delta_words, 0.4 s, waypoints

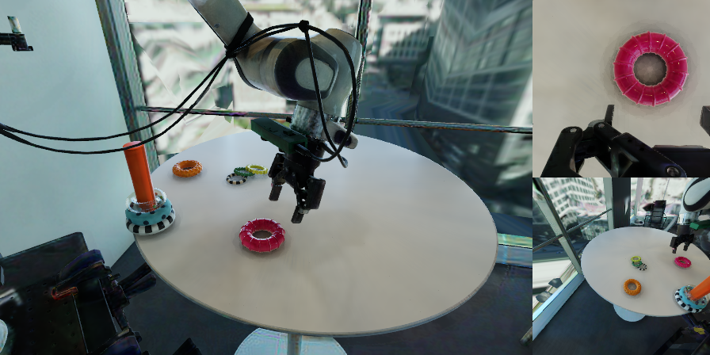R 34 359 501, -30 94 -16, -47 0 88, 88. Camera 415, 0 48 88, 100 0 0

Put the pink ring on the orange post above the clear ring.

R left 9 down 41 near 5 tipaway 0
